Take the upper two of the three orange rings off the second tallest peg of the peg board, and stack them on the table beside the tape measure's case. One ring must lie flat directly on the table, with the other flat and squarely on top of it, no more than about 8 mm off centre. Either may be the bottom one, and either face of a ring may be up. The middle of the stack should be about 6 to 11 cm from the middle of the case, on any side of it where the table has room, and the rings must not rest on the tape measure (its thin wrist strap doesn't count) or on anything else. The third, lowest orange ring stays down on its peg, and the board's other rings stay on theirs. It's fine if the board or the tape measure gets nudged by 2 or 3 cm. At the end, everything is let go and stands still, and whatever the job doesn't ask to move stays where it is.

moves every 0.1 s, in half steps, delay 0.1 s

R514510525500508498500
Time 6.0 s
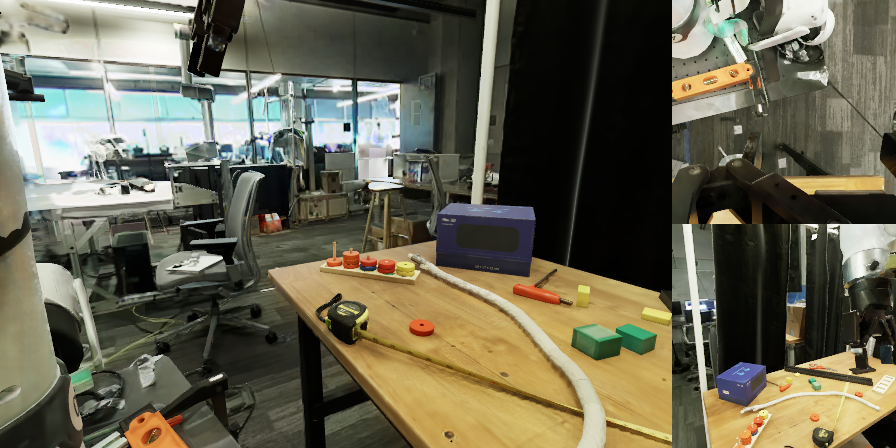C512 R455482363465594498453484587081e402419272

R527520550500516494500
R534526562500518492500
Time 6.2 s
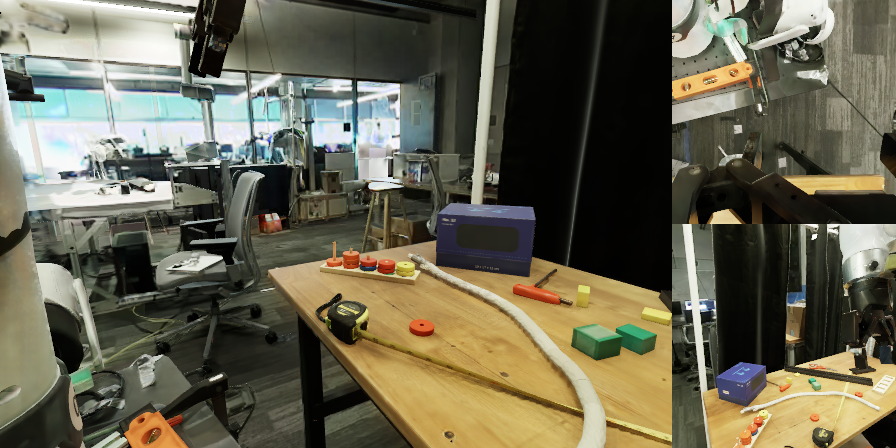C512 R456482364465594499454484587081e403419273

R539532574500522492500
R543532582500526494500
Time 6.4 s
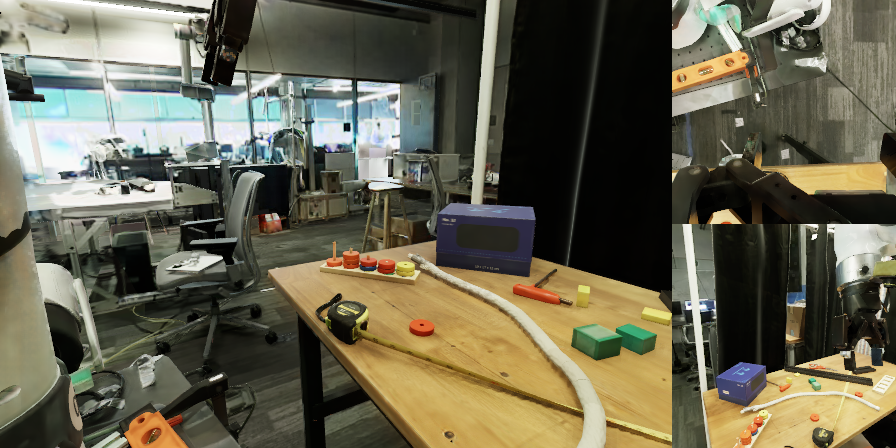C512 R458484368468595500457485589081e404418275

R547532587500528494500
R536520566500522496500
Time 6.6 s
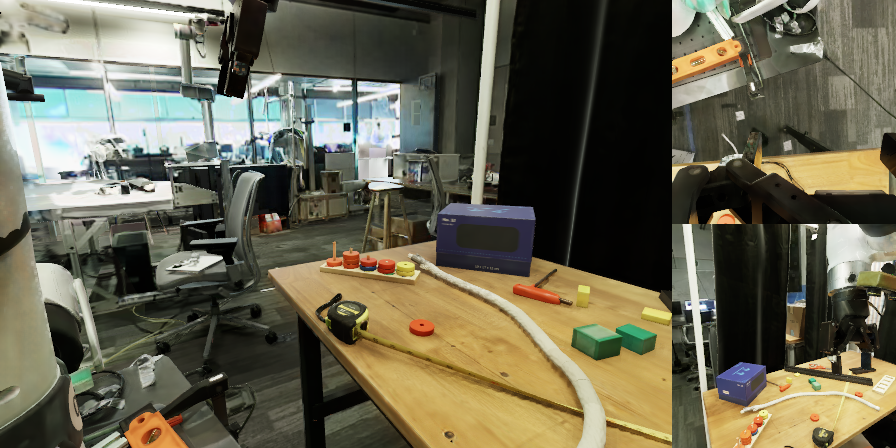C512 R461488373470595502462486591081e406416278

R536520568500522496500
R539522574500524494500
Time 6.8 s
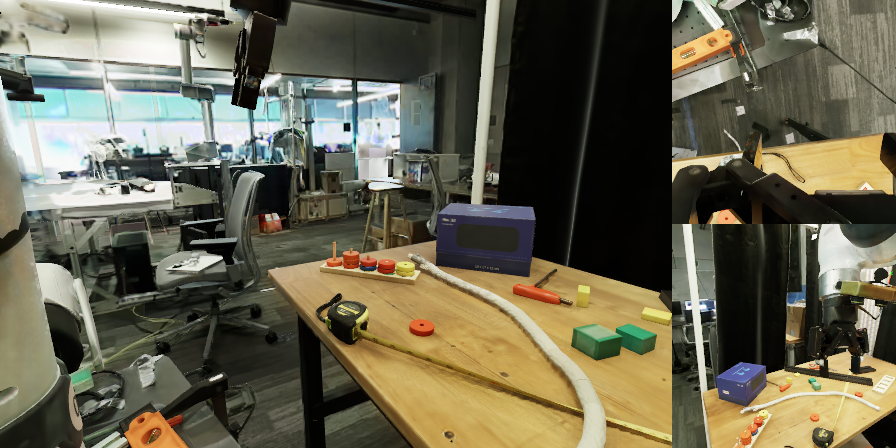C512 R464490378472596503466487593081e408414282

R543526586500526492500
R534518568500520494500
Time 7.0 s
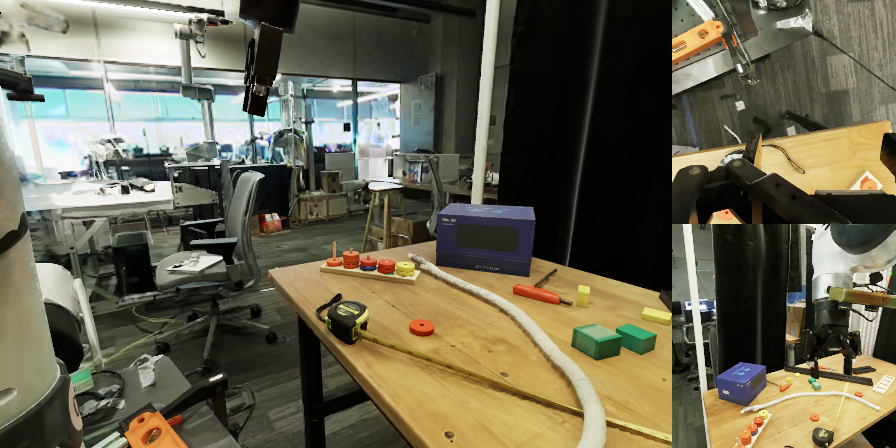C512 R466492382474597504471488595081e410413285

R534522570500522496500
R541526574500524496500
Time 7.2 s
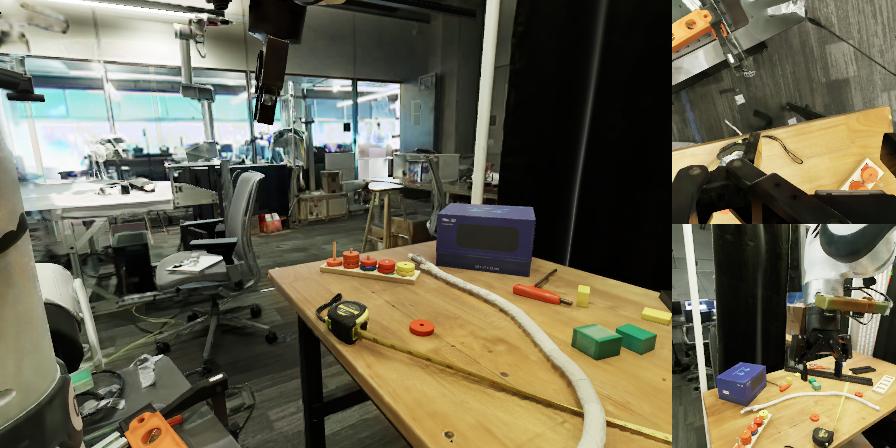C512 R469495387476597505475489596081e412412288

R545532583500528494500
R536524566498520496500
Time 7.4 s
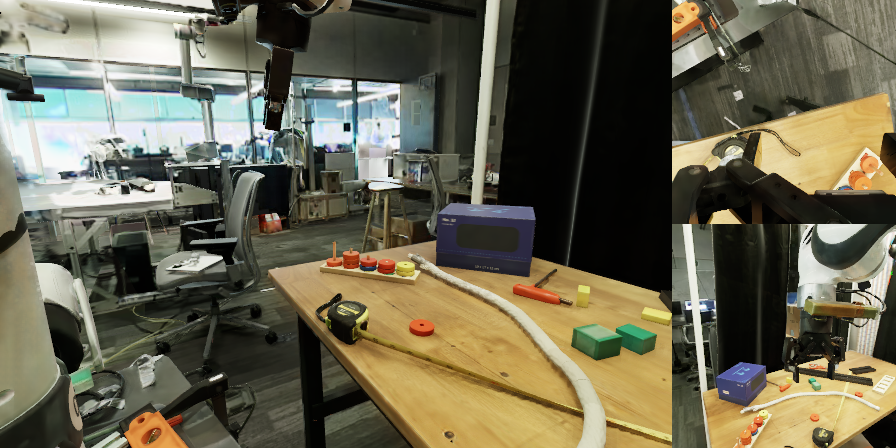C512 R471497391478597506481489597081e415411292

R536528568498522494500
R542532570496524492500
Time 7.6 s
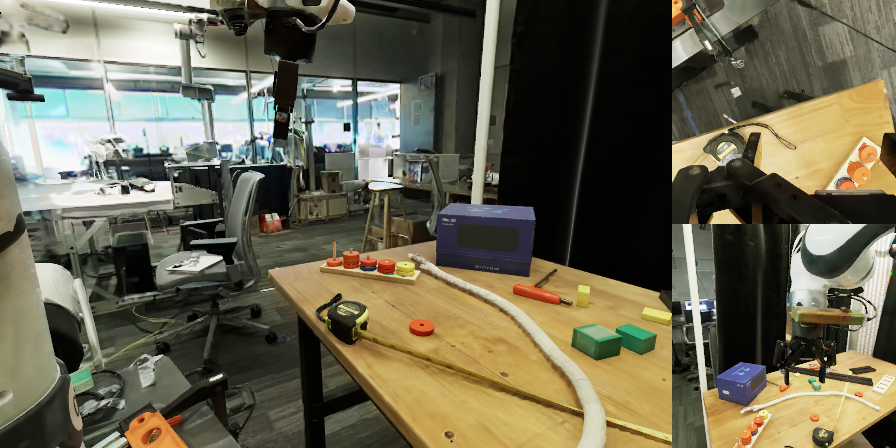C512 R473500396479598507485490598081e418410295

R549538577495526490500
R540528560496520492500
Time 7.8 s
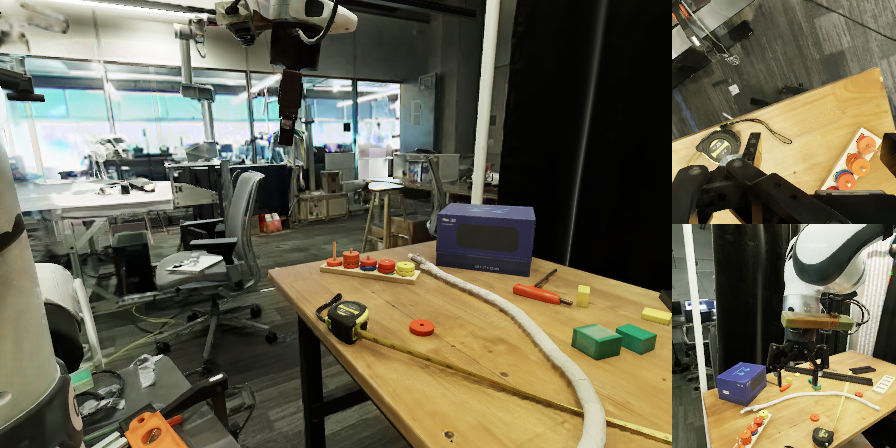C512 R475502400482598508491490599081e420409299

R542532564496520494500
R546536567496522492500
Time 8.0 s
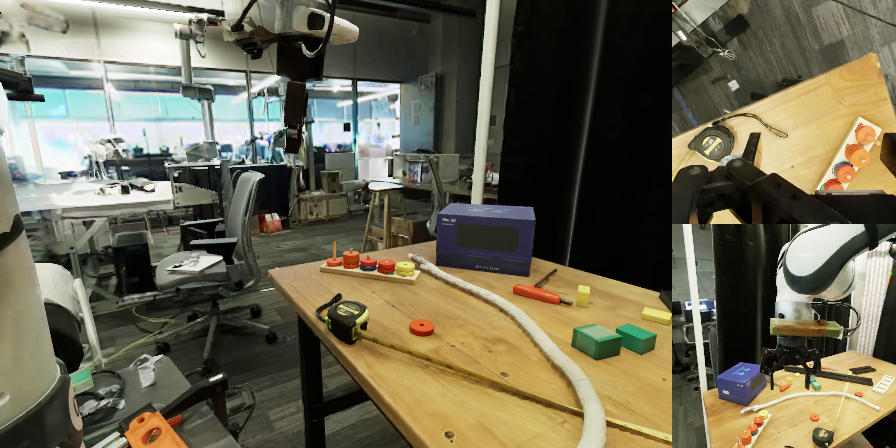C512 R477505405484598508496491600081e424409302

R551542575495526490500
R540534560496520494500
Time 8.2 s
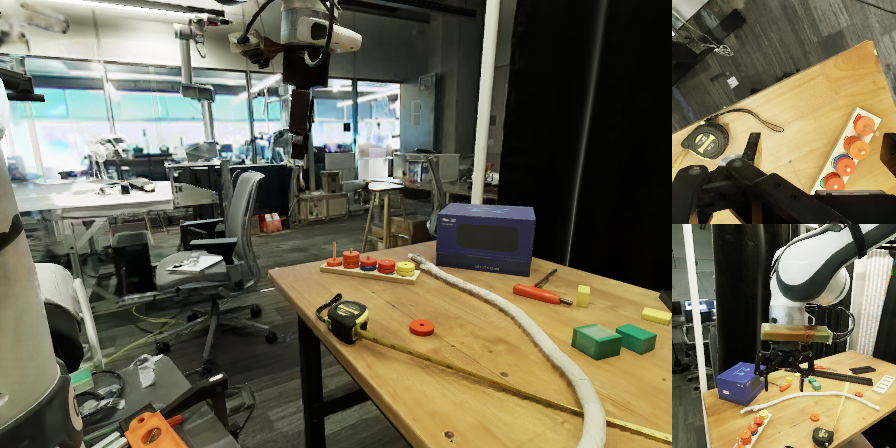C512 R480508408486599508501492600081e427408306

R540538562496520494500
R544542565496522494500
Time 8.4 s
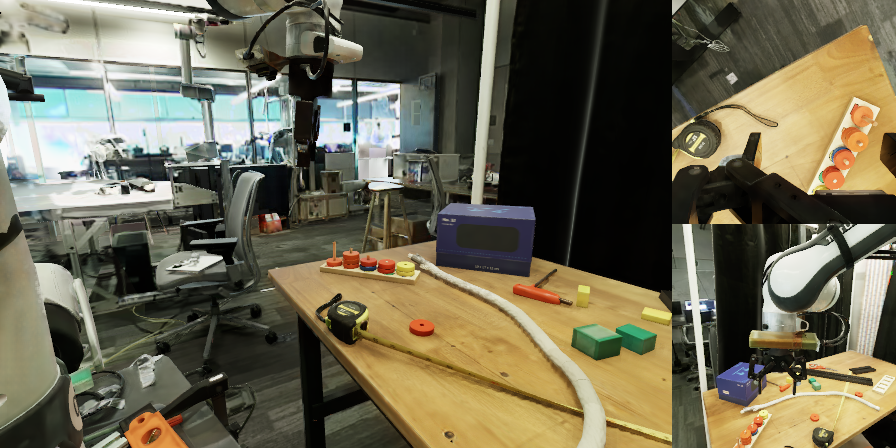C512 R482512412488599507506493600081e432409310

R549548575496526492500
R538536562496520494500
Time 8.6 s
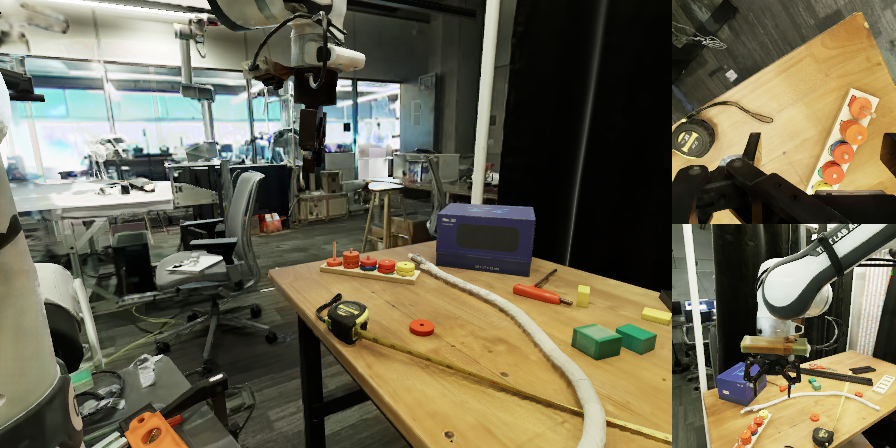C512 R485515416490599507511495599081e436409313

R536542564496520494500
R540548566496522494500
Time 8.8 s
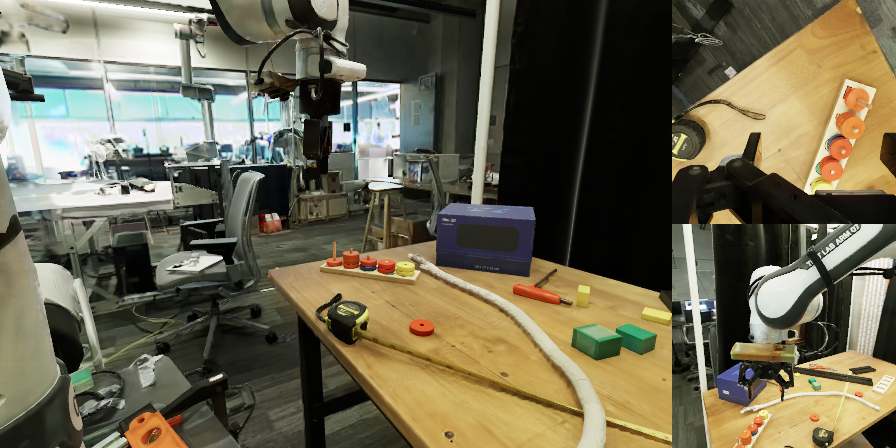C512 R487518420492600505516496599081e441410317

R543556574496526492500
R534544560498520496500
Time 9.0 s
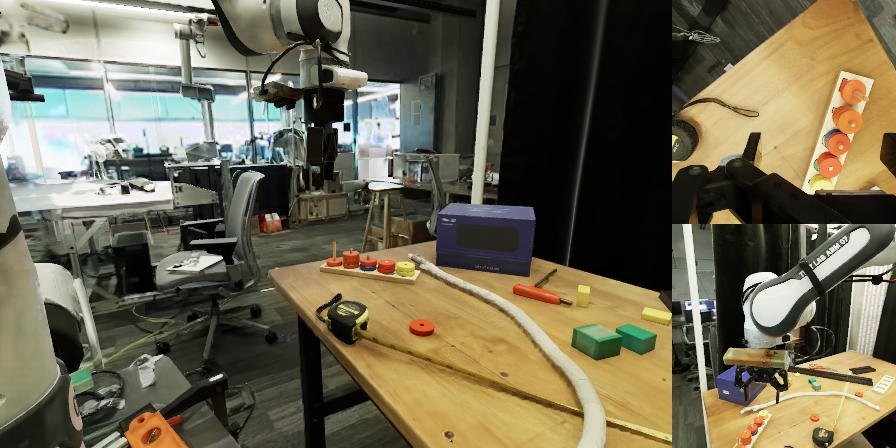C512 R489522423494600504521497598081e445411320

R530550562498520496500
R530550560498522496500
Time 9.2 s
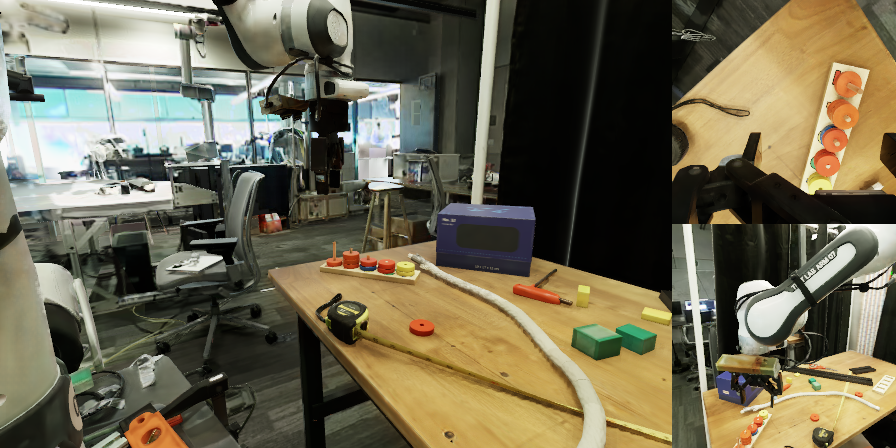C512 R492526427495600503526498597081e450413324

R530552560496522494500
R527548556496520494500
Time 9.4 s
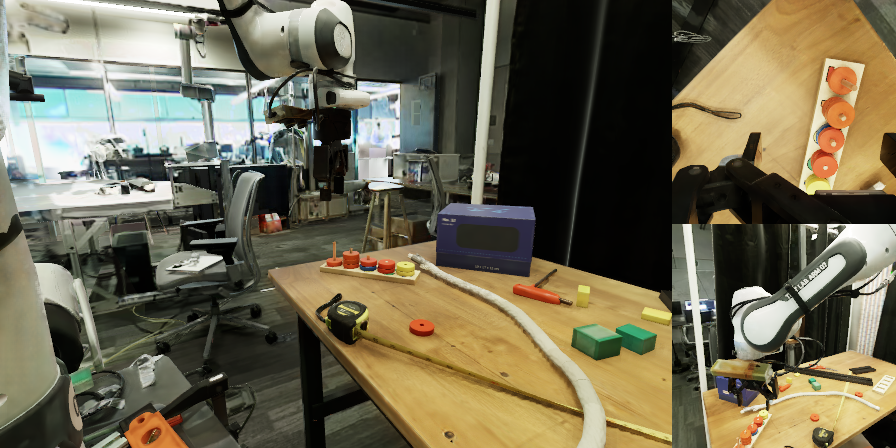C512 R493530430497600503530499595081e454415327

R527544550498516496500
R525538543500512496500
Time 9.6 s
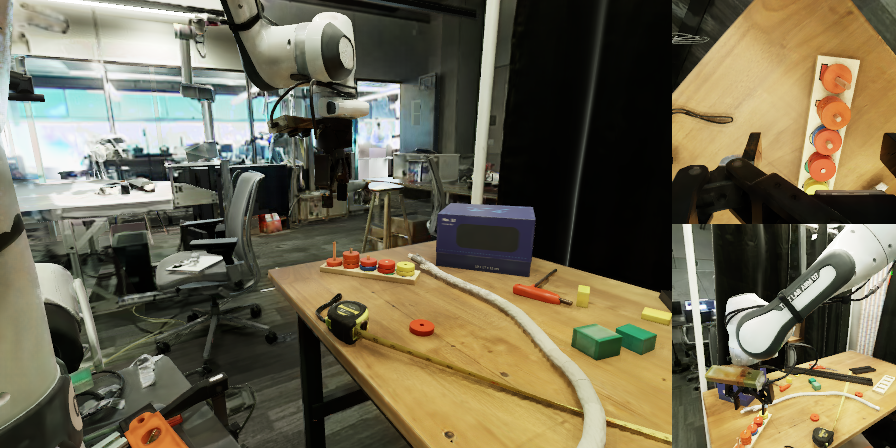C512 R494534433497600501535500594081e457418331

R522530537500510496500
R520524531500508496500
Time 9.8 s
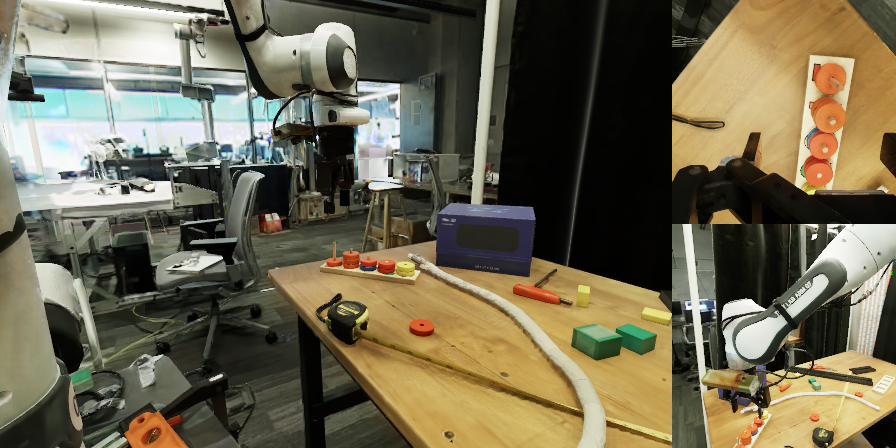C512 R495537435498600501537500593081e460420333

R518518527500506496500
R516516525500506496500
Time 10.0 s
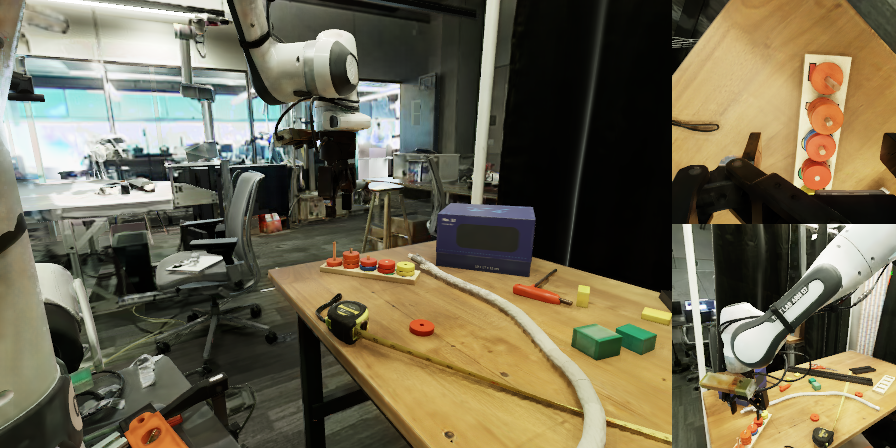C512 R496539436498600500539501592081e461421335

R515514523500506496500
R515514523500506496500
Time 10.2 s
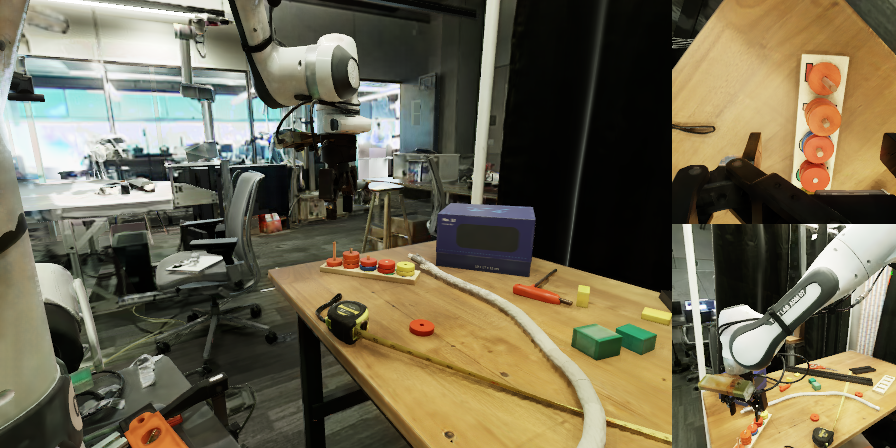C512 R497540437498600500539501592081e462422336

R515512521500504496500
R513508517
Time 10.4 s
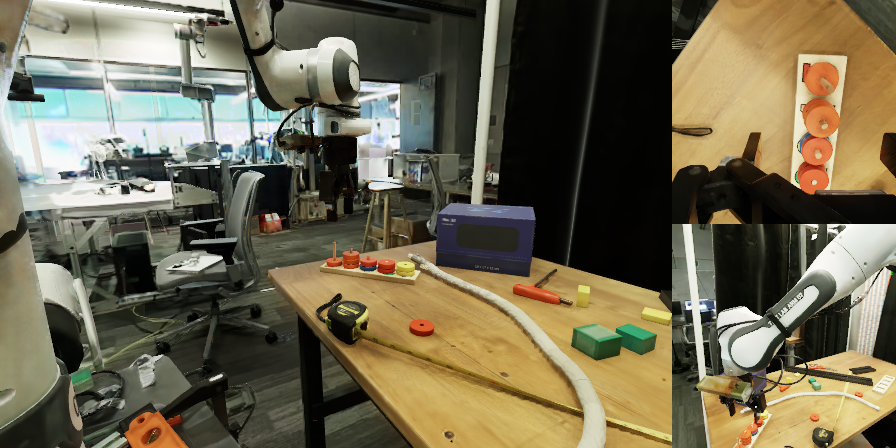C512 R497541438498600500540501591081e463423337

R513504515
R511500513
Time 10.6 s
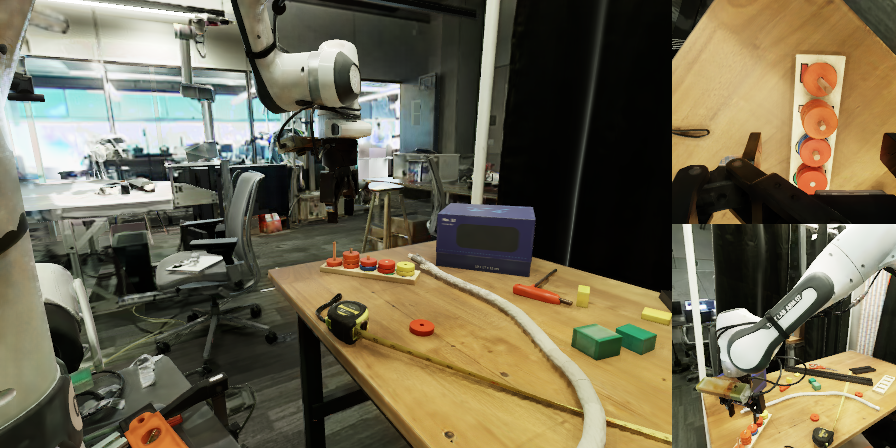C512 R497542439498600499541501591081e463424338

R511498511
R511498509
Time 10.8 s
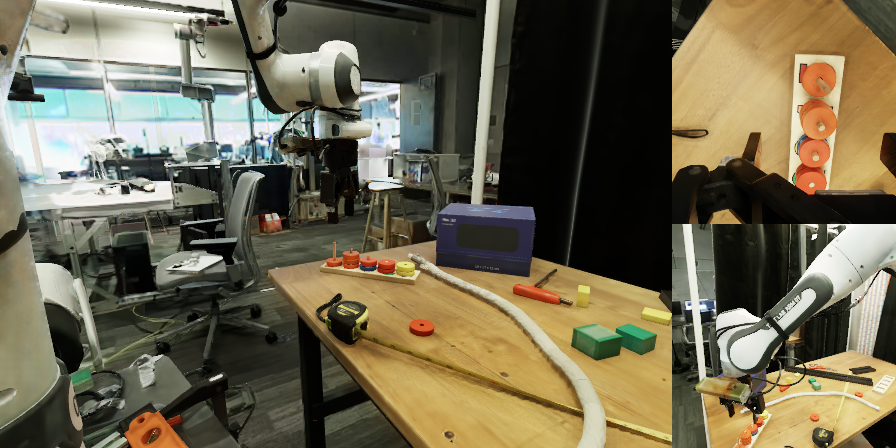C512 R497542439498600500541501591081e463424338

R509498509
R506498508
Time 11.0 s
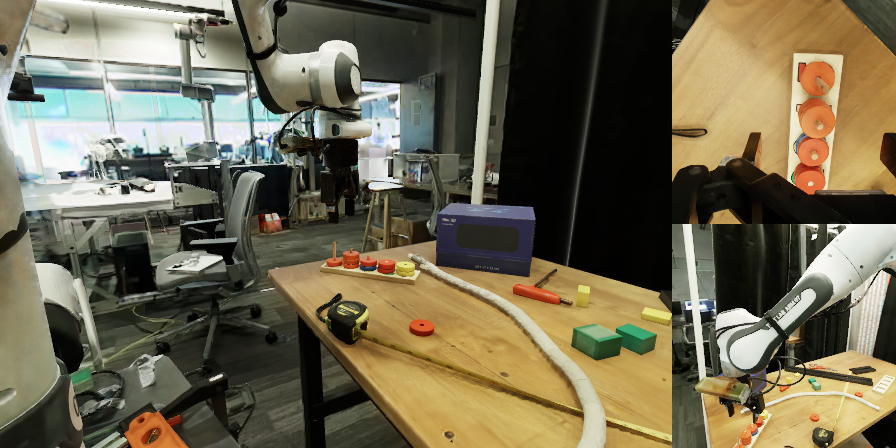C512 R498542439499600500541501591081e463424338

R504500506
R502500504
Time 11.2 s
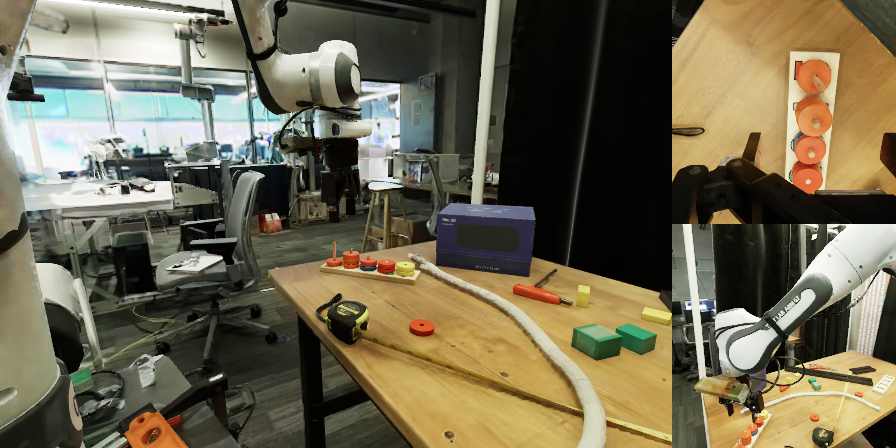C512 R498542440500600500541500591081e463424339

hold
hold
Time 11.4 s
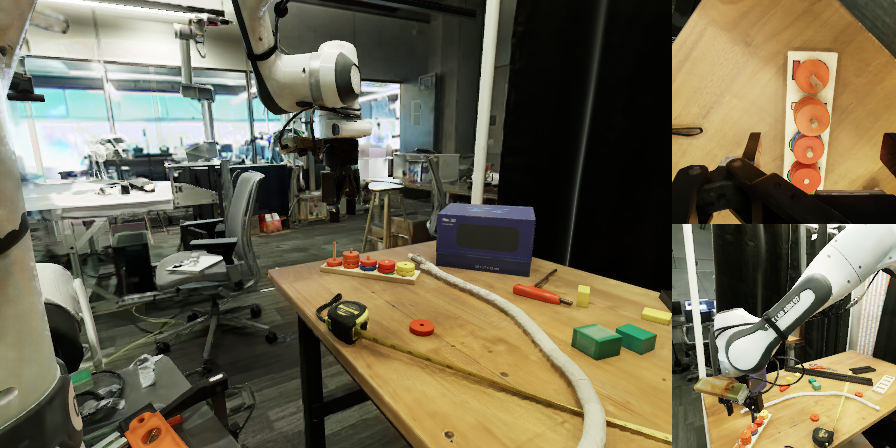C512 R498542440500600500541500591081e463424339

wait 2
R512516499
R522530499500502500500
R524552499
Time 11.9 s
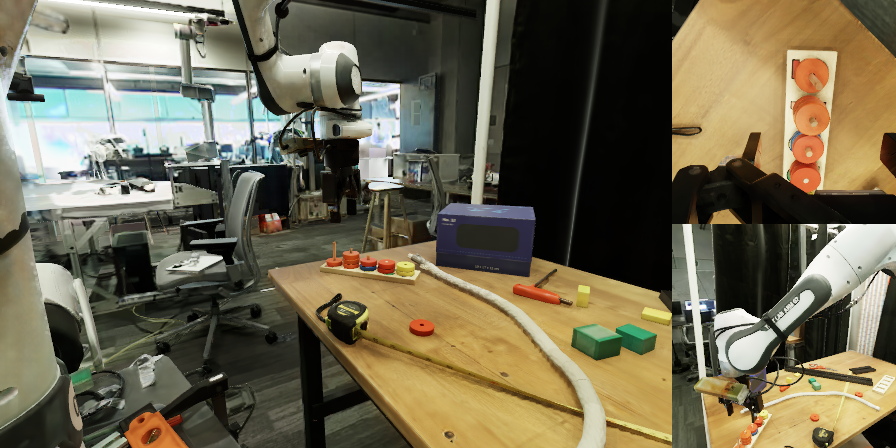C512 R499543440500600500542500591081e464425339

R520568501502504500500
R510556503
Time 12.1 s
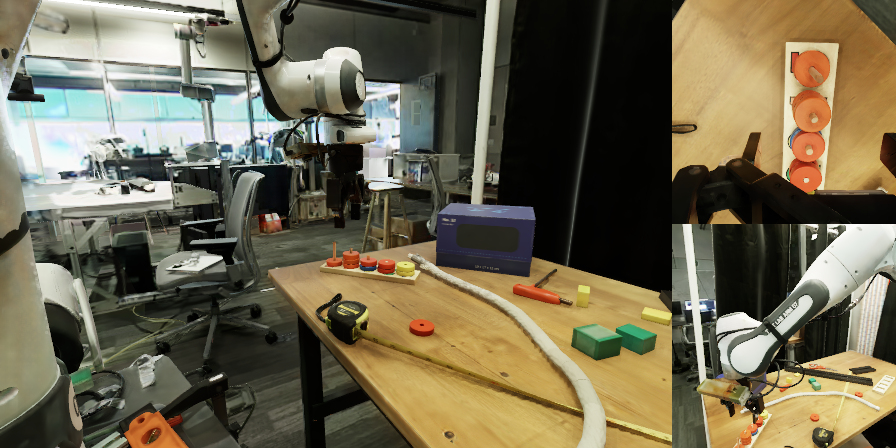C512 R501546440500600500542500591081e465426340

R502552504500502500485
R498544502500502500485
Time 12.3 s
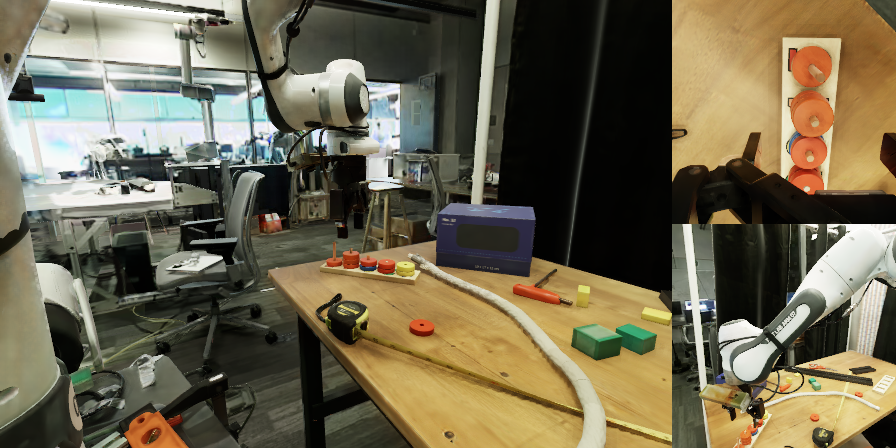C512 R502551440500600500543500590081e467428342

R498538502500502500487
R500526502
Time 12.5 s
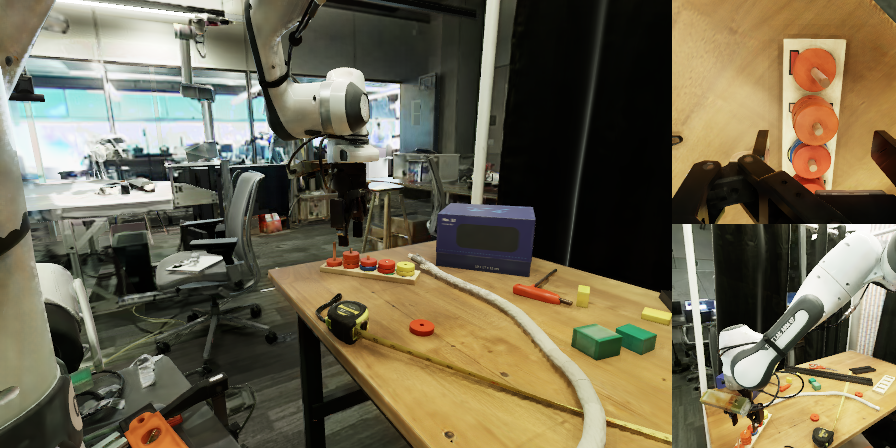C512 R502555440500600500543500590069e468429343

R502522502502500500491
R502520502502500500491
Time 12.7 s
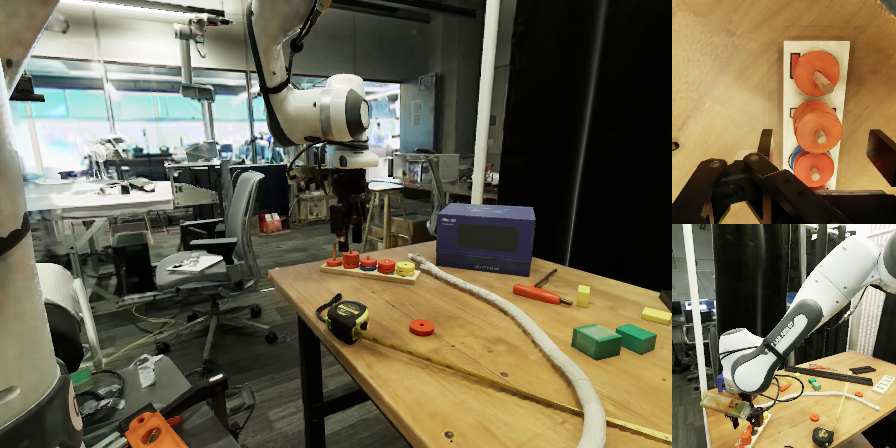C512 R502557440500600500544500590066e468430344

R502520502500500500492
R500516500
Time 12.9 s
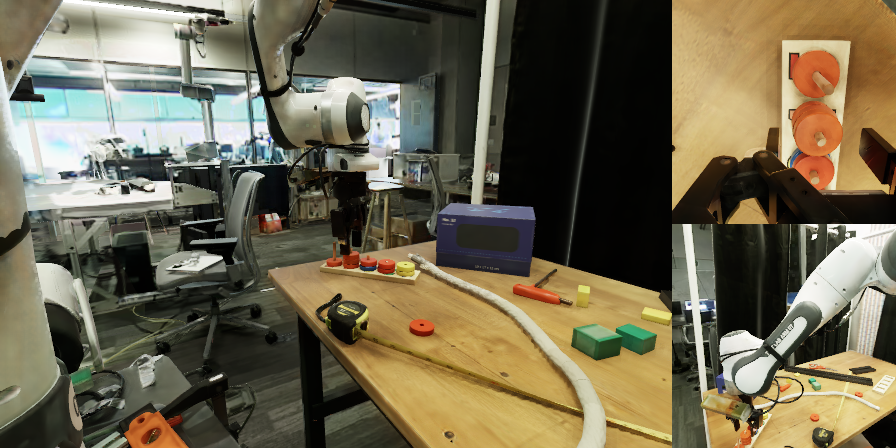C512 R502558440500600500544500590057e469431345

R500516502
R500516502
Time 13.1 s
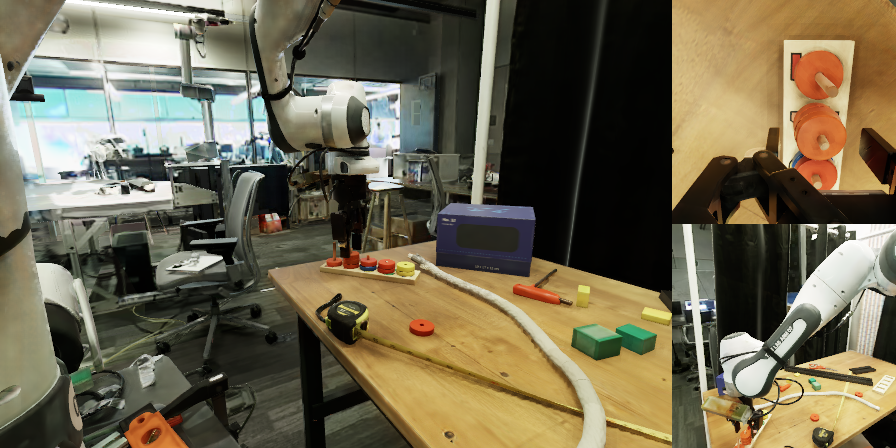C512 R502560440500600499543501590057e469432345

R500512502
R500510502
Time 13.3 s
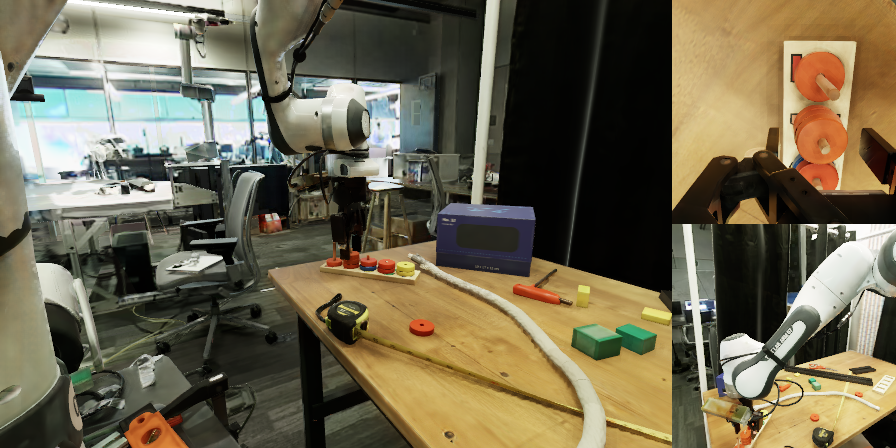C512 R502561440500600499543501590057e469432346

R500510502
R502506502
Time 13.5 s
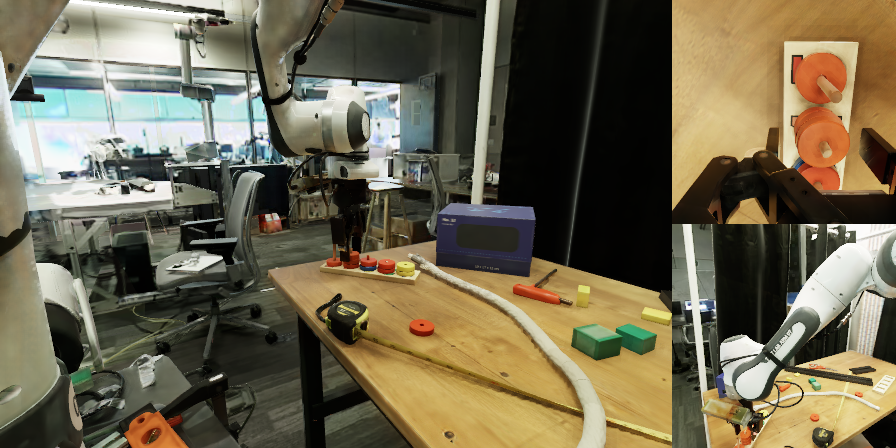C512 R502562440500600499543501590057e470432346

R502504502
hold
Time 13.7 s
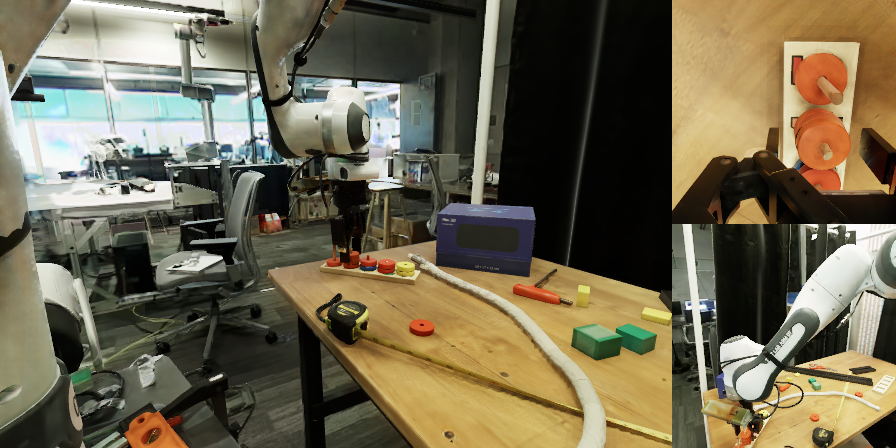C512 R502562440500600499543501590057e470433346

hold
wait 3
R500500500502500500460
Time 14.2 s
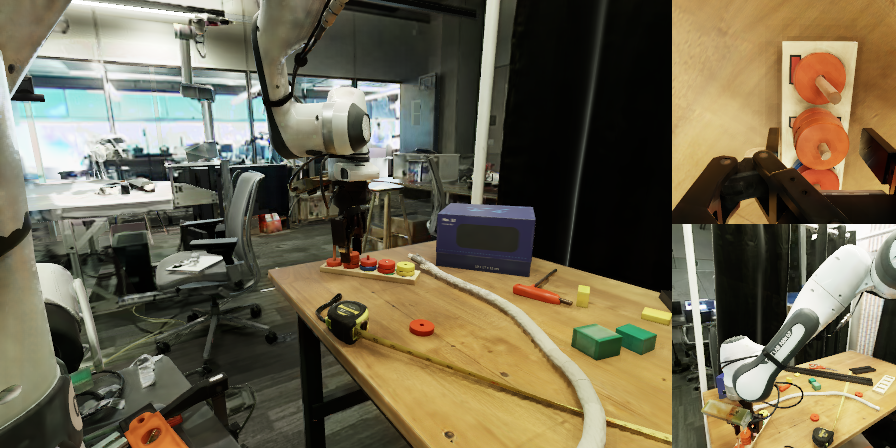C512 R502562440500600500544500590057e470433346

R500500500502500500460
R498500498500500500460
